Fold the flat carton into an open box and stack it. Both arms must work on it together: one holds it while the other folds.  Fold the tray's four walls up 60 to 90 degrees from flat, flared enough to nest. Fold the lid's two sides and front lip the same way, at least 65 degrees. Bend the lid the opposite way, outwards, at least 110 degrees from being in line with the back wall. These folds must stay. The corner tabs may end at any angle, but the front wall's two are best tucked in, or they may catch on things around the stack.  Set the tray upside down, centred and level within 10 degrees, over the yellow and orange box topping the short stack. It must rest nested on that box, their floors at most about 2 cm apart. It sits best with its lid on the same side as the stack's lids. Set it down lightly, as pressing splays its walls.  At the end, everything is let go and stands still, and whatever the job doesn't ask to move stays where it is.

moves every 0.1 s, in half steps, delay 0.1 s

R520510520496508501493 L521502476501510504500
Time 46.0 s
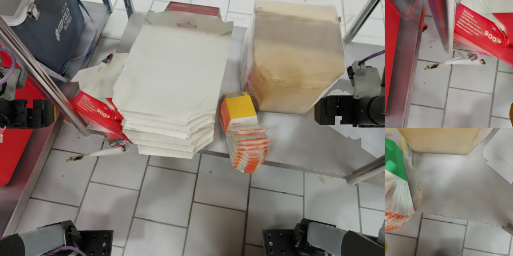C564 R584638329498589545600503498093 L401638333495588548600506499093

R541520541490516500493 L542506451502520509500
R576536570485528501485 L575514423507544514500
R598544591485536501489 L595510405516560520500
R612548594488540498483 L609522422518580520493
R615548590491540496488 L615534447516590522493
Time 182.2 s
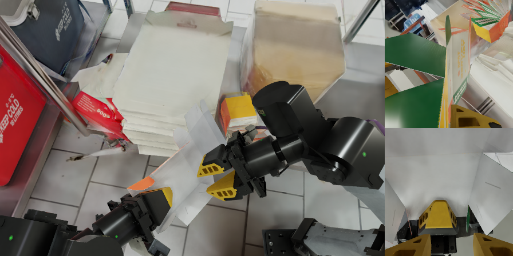C564 R501614281417551477551552432027 L486627277570537561439575524002

R468468485496490518500 L501500504
R472470488497490516500 L499498504
R476470487497490516500 L500496502498498498499
R476474487497490514500 L500496502
R476474487497492514500 L500496500
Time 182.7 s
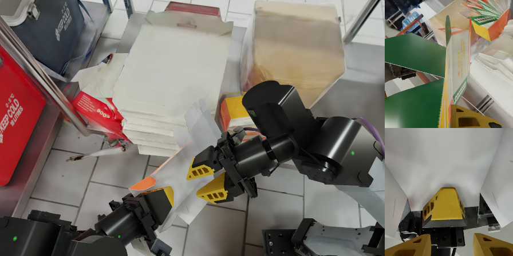C564 R496611280416545471552552432027 L486627278569537562438575524002

R478476487497492514500 L500496500
R484478491500494512500 L500496500
R489482496500494510500 L500496500
R491486496500496508500 L500494500
R491488496501496506500 L500494500
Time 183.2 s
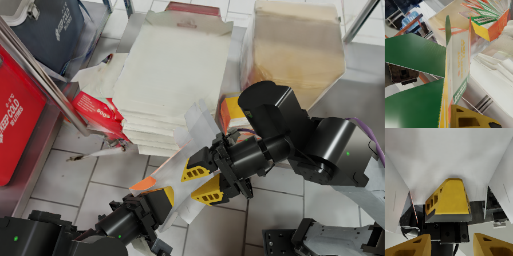C564 R495610279415543469551553432027 L486627278569537562438575523002

R493488496501496506500 L500494500
R493490496501496506500 L498494500
R496490497 L498494502
R498492498
R500496498
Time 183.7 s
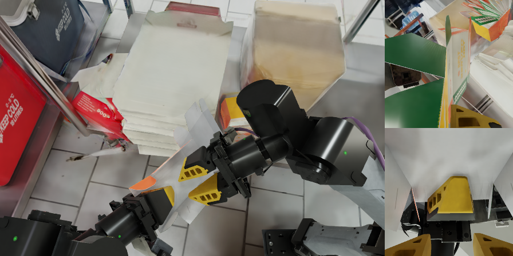C564 R494609278414540468551554433027 L487627278569536562439576523002

hold
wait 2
R493502496515508489505 L497502505505496503499
R485506493531516480505 L498502512509494506499
R483512495542528472513 L496504518515490509499
R488528508548538465510 L498506520518488512499
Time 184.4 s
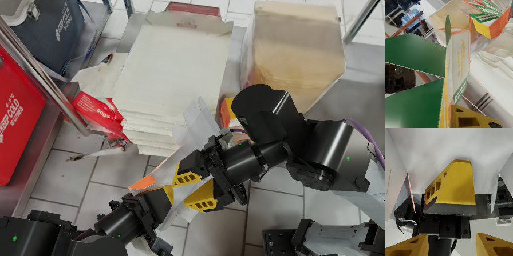C564 R490605273415545471552561440036 L486626279568535565438575523002

R492540521551548461515 L498506522520488514499
R492542531553554460510 L497506524520488514499
R500540539541546467506 L496504518514490511499
R511532549527538475500 L498504512511494508499
R520526551518530483500 L498504508507496505499
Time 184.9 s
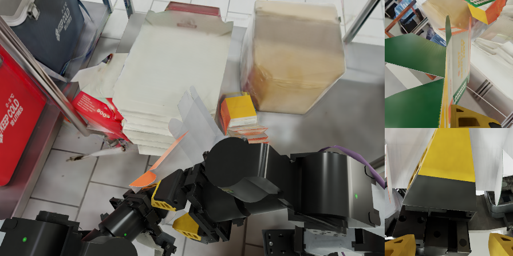C564 R486608268421561496553566447050 L486627282562533571433570525002

R518518542513522488500 L499504506505498505499
R516514532510518490500 L501504504505498505499
R515514527508514491500 L501504504503498505499
R514510521505512493500 L502506502
R509506514503508495500 L500504502
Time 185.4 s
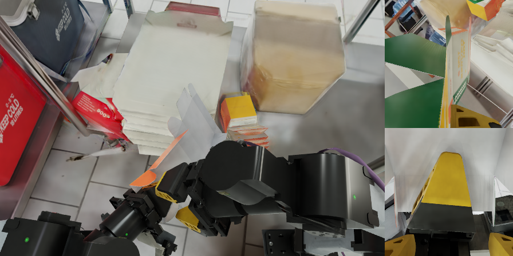C564 R487610272423564505552566446050 L486627282561533572432568526002

R506504509
R503500505
hold
hold
hold
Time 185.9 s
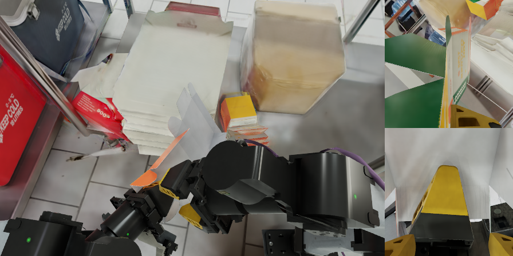C564 R488611273424565507552566445050 L486627282560533573432568526002

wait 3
R495500503
R493500505
R491502506500498500505
R487504504500496500505
R487506502
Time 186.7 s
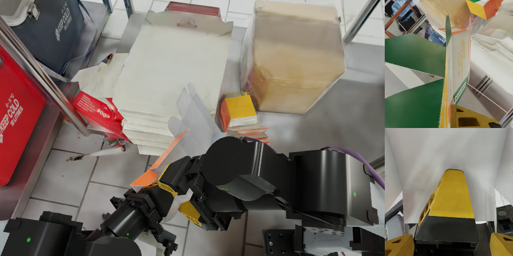C564 R488610275425565509551566445055 L486627282560533573432568526002

R486504499
R487504495500494502500
R485506495500494502500
R485506495500494502500
R482506496500494502500
R482508496500494502500
R482508496500494502500
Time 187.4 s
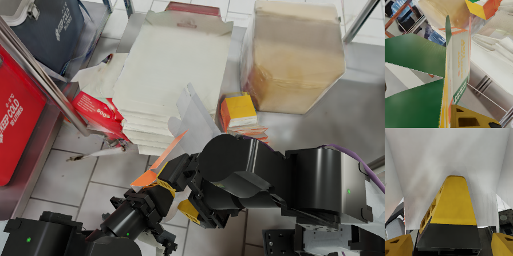C564 R487611276425566509551565444055 L485627282560533573431568526002

R483506495500494502500
R483506495500494502500
R483506495499494504500
R487506495502494502500
R491504496502494502500
R495496497
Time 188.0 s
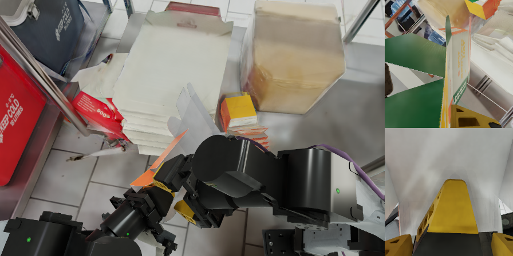C564 R485613276425566508552565445055 L485627283560533573431567526002

R496496497
R498496498
hold
hold
R504500499
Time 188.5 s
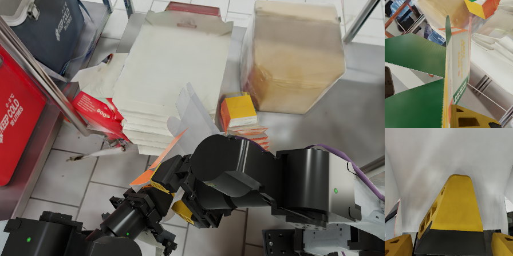C564 R484612276424565507551567446055 L485627283560533573431567526002

R504500499
R504500499
R504498499
R504498499
R504498499
R506500499
R506500499500502500506
R506500499500502500506
R506500499498502500506
R506500499
R504500499
